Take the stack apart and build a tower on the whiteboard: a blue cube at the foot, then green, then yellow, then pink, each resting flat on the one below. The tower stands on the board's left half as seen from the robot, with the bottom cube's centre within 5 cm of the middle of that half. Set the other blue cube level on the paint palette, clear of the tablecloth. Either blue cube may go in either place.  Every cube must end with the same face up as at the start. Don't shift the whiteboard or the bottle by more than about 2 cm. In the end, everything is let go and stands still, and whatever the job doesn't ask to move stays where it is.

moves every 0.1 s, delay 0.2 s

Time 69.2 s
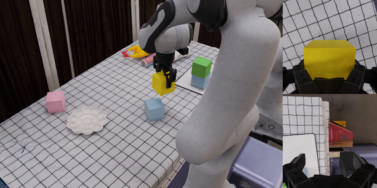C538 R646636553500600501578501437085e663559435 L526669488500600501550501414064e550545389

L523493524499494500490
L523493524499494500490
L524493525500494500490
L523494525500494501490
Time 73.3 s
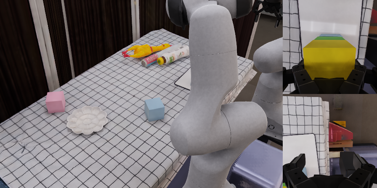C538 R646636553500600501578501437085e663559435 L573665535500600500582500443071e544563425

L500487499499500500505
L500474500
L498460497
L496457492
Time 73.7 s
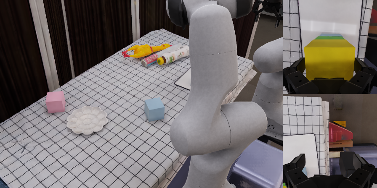C538 R646636553500600501578501437085e663559435 L573660536500600500582500443085e545561424

L486475484500504500500
L479492478500507500500
L475510473500507499500
L477512475500507499500
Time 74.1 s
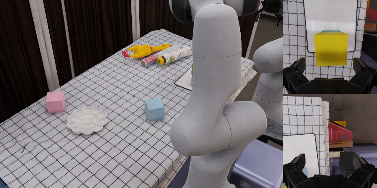C538 R646636553500600501578501437085e663559435 L568649531499600500579501439085e546557417

L479512476500507500500
L479513476500507500500
L479514476501507499500
L478515476501507499500
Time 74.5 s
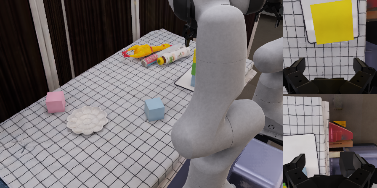C538 R646636553500600501578501437085e663559435 L559654522499600500572500431085e545552409

L478514477500507500500
L478514477500507500500
L478513477500507499500
L477514476501506499500
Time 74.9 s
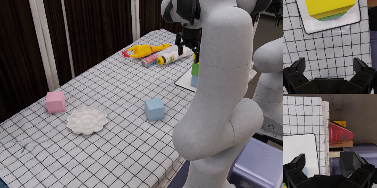C538 R646636553500600501578501437085e663559435 L550660513499600499564500424085e546550403

L478514476501506500500
L479514477501507500500
L478514477500507500500
L477514477500507500500
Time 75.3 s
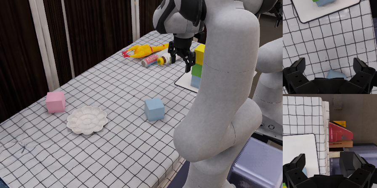C538 R646636553500600501578501437085e663559435 L541666504500600500556500417085e546548398

L478514477500507500500
L479514476501507499500
L478514477501507500500
L477514477500507500500
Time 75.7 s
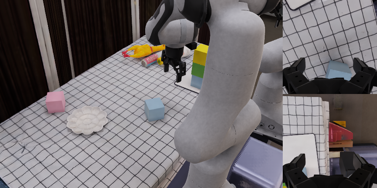C538 R646636553500600501578501437085e663559435 L531672495500600500547500412085e546547395

L478515477500507500500
L478514478500506500500
L487509485501503500500
L490508489501504500500
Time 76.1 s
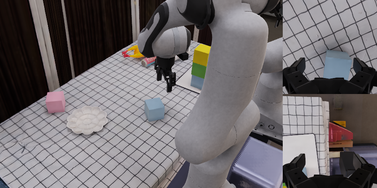C538 R646636553500600501578501437085e663559435 L522678486500600500538500408085e546547393

L491508490500505500500
L487511486500504500500
L489511490500504500500
L494509493500504500500
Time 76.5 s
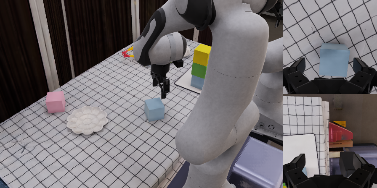C538 R646636553500600501578501437085e663559435 L518681481500600500533500406085e545547393

L496508494500503500500
L495507495501502500500
L497505497
L498505498
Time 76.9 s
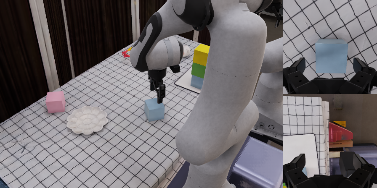C538 R646636553500600501578501437085e663559435 L516684479500600500528500404085e543547394

L498505498
L497508497
L497508497
L499504498
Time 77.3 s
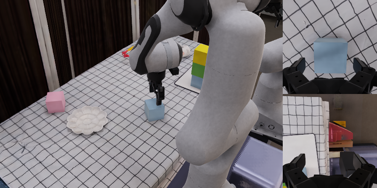C538 R646636553500600501578501437085e663559435 L515687478500600500528500404085e542547395

hold
hold
hold
L500511499
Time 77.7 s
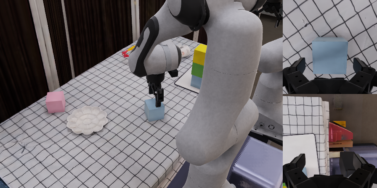C538 R646636553500600501578501437085e663559435 L515688478500600501528500404085e540548397

L500523499
L500529499
L498524500
L498514501
L500512502
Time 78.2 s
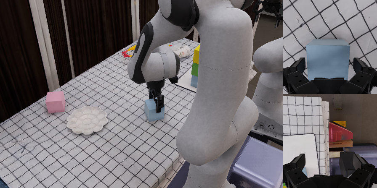C538 R646636553500600501578501437085e663559435 L515697477500600501528500404085e536550402

L500509501500500500460
L499506501500500500460
L499501501500500500460
L500501501500500500460
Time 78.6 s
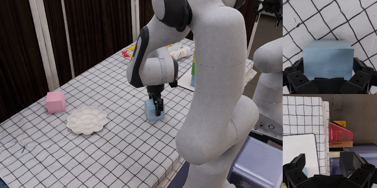C538 R646636553500600501578501437085e663559435 L515700478500600501528500404072e534552404

L500489500499500500460
L500477500499500500460
L500479500500500500460
L501492499500500500460
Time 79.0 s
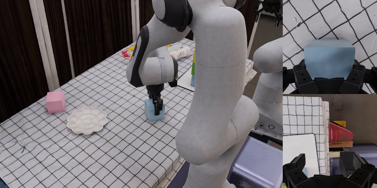C538 R646636553500600501578501437085e663559435 L514696478500600500528500404063e535551403

L501506497
L499504500
hold
hold
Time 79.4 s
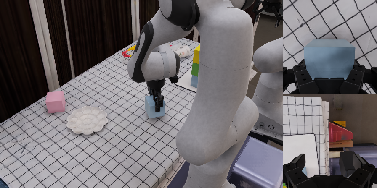C538 R646636553500600501578501437085e663559435 L515694478500600500528500404063e537550400

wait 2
L491496498
L483492497
L471492496
L467496495
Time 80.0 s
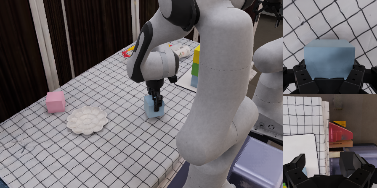C538 R646636553500600501578501437085e663559435 L511693477499600500528500404063e536550400

L466500495
L466501496
L466501497
L466501497
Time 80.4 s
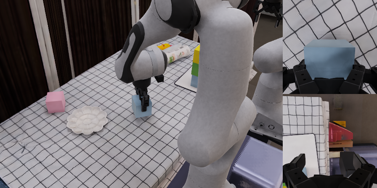C538 R646636553500600501578501437085e663559435 L497692475499600500528500404063e533550399

L465501496
L466501496
L466501496
L465502496
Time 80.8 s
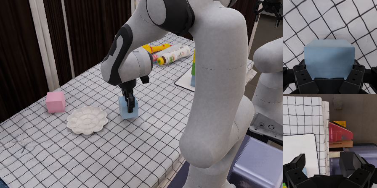C538 R646636553500600501578501437085e663559435 L483692473500600500528500404063e528551400

L465502497
L465501497
L466501497
L466501496
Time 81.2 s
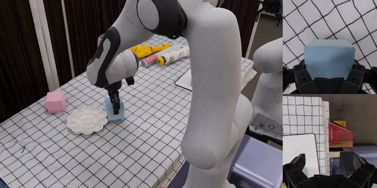C538 R646636553500600501578501437085e663559435 L468692471500600500528500404063e522554400

L465502496
L466502496
L479502499
L483503499
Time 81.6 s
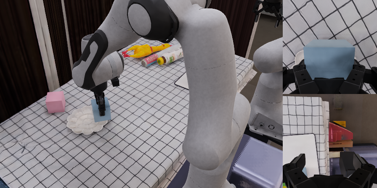C538 R646636553500600501578501437085e663559435 L454692469500600500528500404063e517557401

L484504500
L479504498
L483506498
L490507500
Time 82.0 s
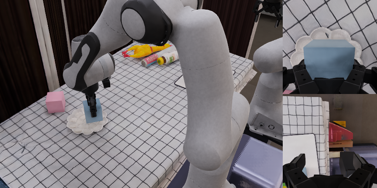C538 R646636553500600501578501437085e663559435 L446694468500600500528500404064e512559402

L493507501
L493506500
L495503501
L498504501
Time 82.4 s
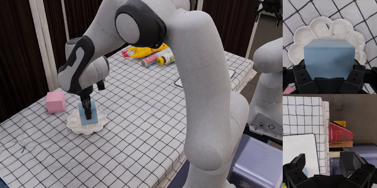C538 R646636553500600501578501437085e663559435 L443696467500600500528500404064e509561403

L499507501
L500509501
L499509501
L499504502
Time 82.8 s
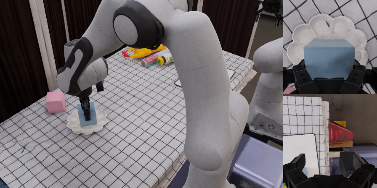C538 R646636553500600501578501437085e663559435 L442698467500600500528500404064e508562404

L499502502
L499501502
L500502501
hold
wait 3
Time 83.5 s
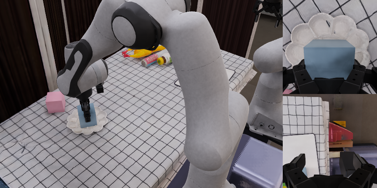C538 R646636553500600501578501437085e663559435 L442699467500600500528500404064e508563404

L500500501500500500521
L500500500500500500521
L500500500500500500521
L500499500500500500516
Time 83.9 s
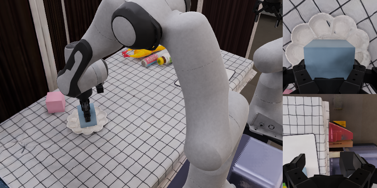C538 R646636553500600501578501437085e663559435 L442699468500600500528500404069e508563404

L500487500500500500506
L500475499
L499460500
L498455501
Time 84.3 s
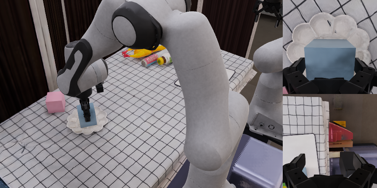C538 R646636553500600501578501437085e663559435 L441695468499600500528500404085e509561403

L488467507500502499500
L479480512500503499500
L472494516500503499500
L471498517500503499500
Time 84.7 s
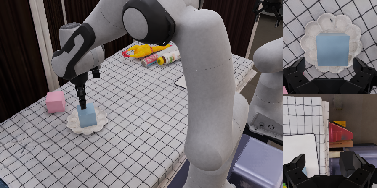C538 R646636553500600501578501437085e663559435 L437681470499600500526500403085e512559401

L472500517500503499500
L472501516500503499500
L471503516500503499500
L471502516499503500500
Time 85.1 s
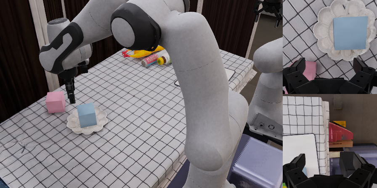C538 R646636553500600501578501437085e663559435 L425681477500600501522501402085e505565405

L471502516499503500500
L472503516
L482502510500502499500
L485502508
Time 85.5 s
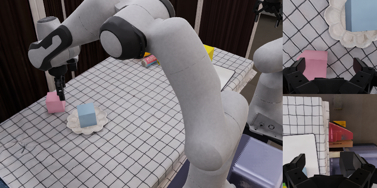C538 R646636553500600501578501437085e663559435 L414682484499600500519500402085e498574409

L487502508500502499500
L485503509
L487505507500502500500
L491504505
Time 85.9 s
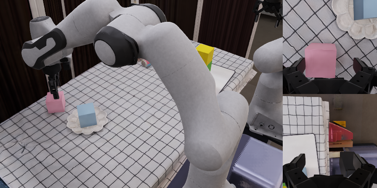C538 R646636553500600501578501437085e663559435 L408684487500600500517500401085e494580412

L493502504500502500500
L494503503
L495504502
L496505501
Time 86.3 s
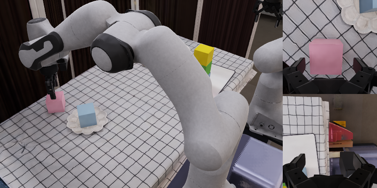C538 R646636553500600501578501437085e663559435 L405686489500600501514501401085e492585414

L497506501
L497504501
hold
hold
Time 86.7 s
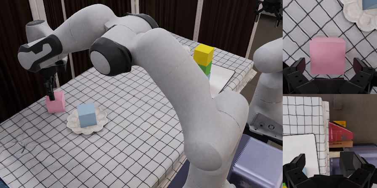C538 R646636553500600501578501437085e663559435 L403688490500600501514501401085e490588415

hold
hold
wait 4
L500511500
L500523500
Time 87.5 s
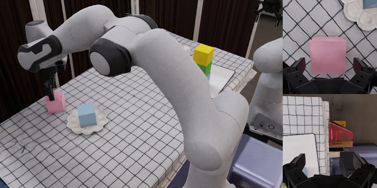C538 R646636553500600501578501437085e663559435 L403688490500600501514501401085e490589415

L499528500
L499524501
L499514501
L499512501
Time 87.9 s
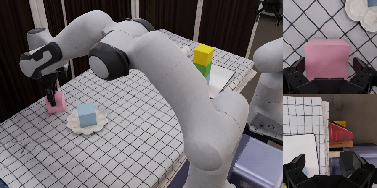C538 R646636553500600501578501437085e663559435 L403697489500600500514500401085e489592416

L499509501500500500460
L498505501500500500460
L499501501500500500460
L500501501500500500460
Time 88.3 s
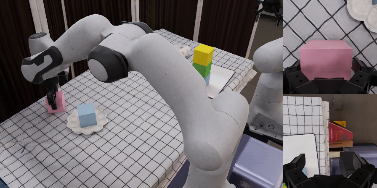C538 R646636553500600501578501437085e663559435 L403701490500600500514500401072e488594416

L500487501500500500460
L500472501500500500460
L500460500500500500460
L502460500
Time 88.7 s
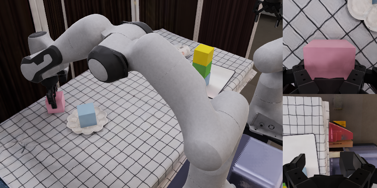C538 R646636553500600501578501437085e663559435 L403696490500600500514500401065e489592416

L502467500
L502467500
L501479500
L501493500
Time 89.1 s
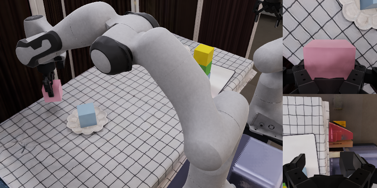C538 R646636553500600501578501437085e663559435 L403680490500600500514500401065e491586414

L501506501
L500504501
hold
hold
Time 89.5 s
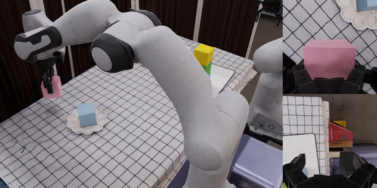C538 R646636553500600501578501437085e663559435 L403678490500600500514500401065e492585414

hold
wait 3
L508494503500502500490
L516487505500503500490
L527483507500504500490
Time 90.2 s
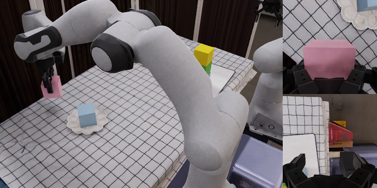C538 R646636553500600501578501437085e663559435 L404678490500600501513501401064e493583413

L531485506499504501490
L532490507499504501490
L532490507500503501490
L532489507500503500490
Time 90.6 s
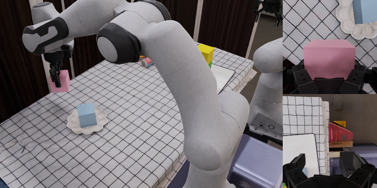C538 R646636553500600501578501437085e663559435 L416672494500600500507500400064e499575412

L532489506500503500490
L532490508500504500490
L532489508500504500490
L532489507500503500490
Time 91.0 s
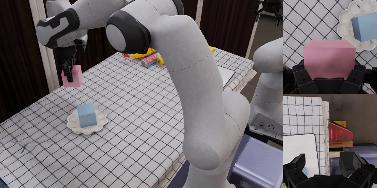C538 R646636553500600501578501437085e663559435 L429667497500600501501500400064e505568411

L532489507500503500490
L532490508500503501490
L532489508500503501490
L532489507500504500490
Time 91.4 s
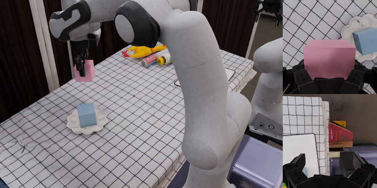C538 R646636553500600501578501437085e663559435 L443663501501600500496501400065e512563409

L531489507499504500490
L531490507499503500490
L532489508500503500490
L533488507500504500490
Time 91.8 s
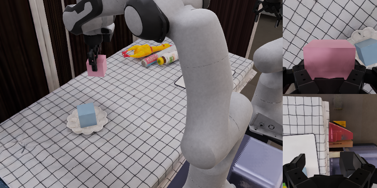C538 R646636553500600501578501437085e663559435 L456658504500600500490500401065e518559407

L532488506500503500490
L531489507500503500490
L532490507500503500490
L532490507499504500490
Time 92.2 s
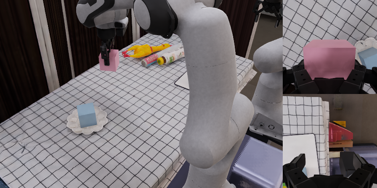C538 R646636553500600501578501437085e663559435 L469653508500600501484501401065e524555406

L532490507499504500490
L532490508500503500490
L532491508500503500490
L533493507500503500490
